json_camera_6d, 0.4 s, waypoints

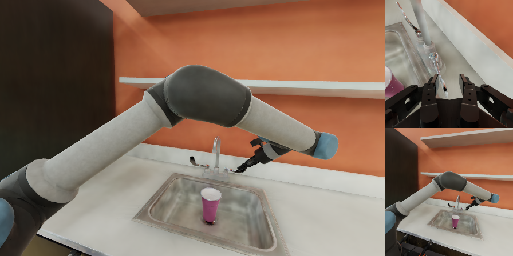R 261 202 747, -53 59 61, 71 -8 70, 36. Camera 508, 6 -98 -16
{"arm": {"position": [0.261, 0.202, 0.747], "rotation": [-0.457, -0.806, 0.375, 0.711, -0.078, 0.699], "gripper": 0.036}}

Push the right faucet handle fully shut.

{"arm": {"position": [0.262, 0.206, 0.750], "rotation": [-0.461, -0.805, 0.373, 0.705, -0.076, 0.705], "gripper": 0.040}}
